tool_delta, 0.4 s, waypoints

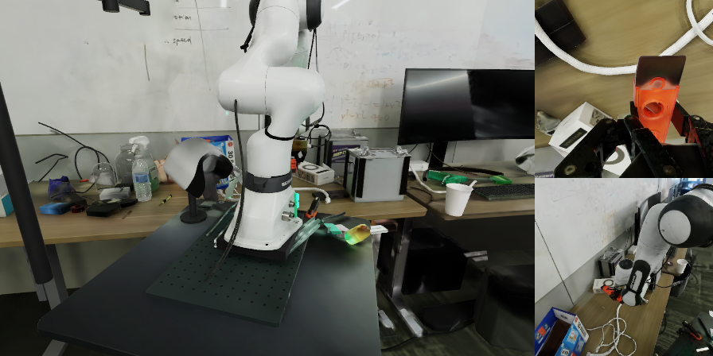R 115 405 1329, 8 95 31, -98 3 18, 43. Camera 525, 0 33 94, 100 0 0

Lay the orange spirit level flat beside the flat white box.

R458580526497496499460
